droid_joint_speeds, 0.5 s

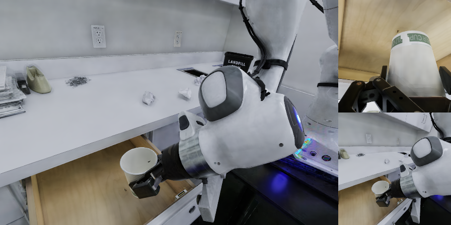R joints 38 36 37 -120 -101 131 128, 259 586 -23, 63 25 -74, -37 93 0, 76. Camera 28 756 327, 60 -63 -49, -67 -73 10

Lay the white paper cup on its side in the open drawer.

[-0.07, 0.27, -0.05, 0.23, 0.23, 0.20, -0.35, 0.13]
